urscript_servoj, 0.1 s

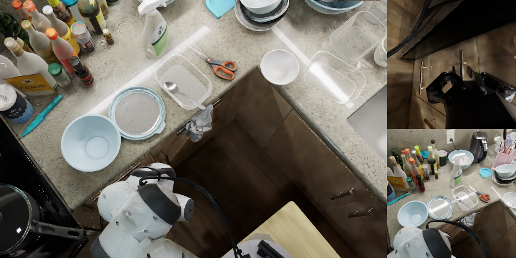R joints 13 63 -10 -119 147 117 -59, 531 97 -210, 66 50 -57, 65 2 76, 42. Camera 221 -22 1258, 22 -17 -96, -62 -78 0
servoj([0.2280, 1.0941, -0.1788, -2.0840, 2.5731, 2.0465, -1.0285])
rq_move(134)

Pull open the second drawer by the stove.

servoj([0.2079, 1.0875, -0.1641, -2.0820, 2.5812, 2.0648, -1.0427])
rq_move(133)
